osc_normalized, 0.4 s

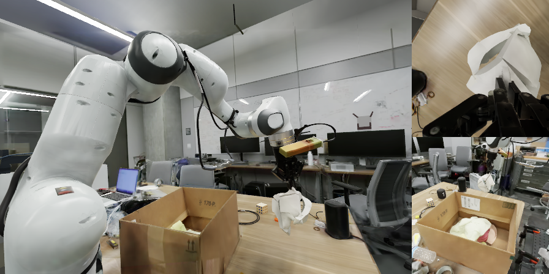R 633 -274 346, 21 -11 -97, -70 68 -22, 7. Camera -91 -386 538, 82 57 3, 57 -82 -6

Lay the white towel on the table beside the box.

[0.049, -0.176, -0.231, 0.002, -0.022, -0.040, 1.00]
